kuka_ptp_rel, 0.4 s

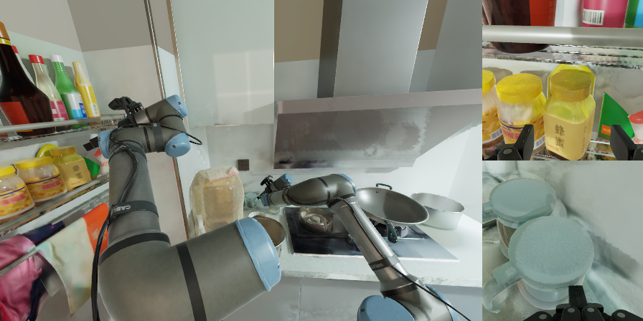R joints -68 -147 -64 -18 116 -35, 862 32 77, 40 64 -66, 89 -44 11, 1. L joints -54 -55 -100 -67 148 -38, 180 548 658, -16 93 -33, 98 17 0, 71. Camera -337 1 757, 95 12 -30, 11 -99 -6

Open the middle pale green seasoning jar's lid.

R: PTP_REL {A1 -0.07, A2 0.55, A3 0.34, A4 -0.78, A5 0.38, A6 -0.13}
R: GRIP(0.5)
L: GRIP(72.1)
